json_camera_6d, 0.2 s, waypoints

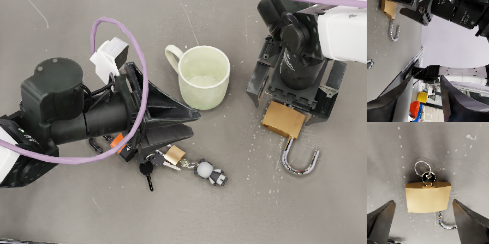R 175 -26 799, 12 24 96, 91 36 -20, 85. L 3 -4 659, 92 -19 35, 20 -54 -82, 41. Camera 728, -1 -48 -88
{"right": {"position": [0.175, -0.026, 0.799], "rotation": [0.397, -0.901, 0.176, 0.911, 0.362, -0.200], "gripper": 0.085}, "left": {"position": [0.003, -0.004, 0.659], "rotation": [-0.347, -0.820, 0.455, 0.197, -0.538, -0.819], "gripper": 0.041}}

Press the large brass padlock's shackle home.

{"right": {"position": [0.178, -0.014, 0.811], "rotation": [0.406, -0.891, 0.205, 0.907, 0.364, -0.214], "gripper": 0.085}, "left": {"position": [0.003, -0.004, 0.659], "rotation": [-0.347, -0.820, 0.454, 0.198, -0.537, -0.820], "gripper": 0.040}}
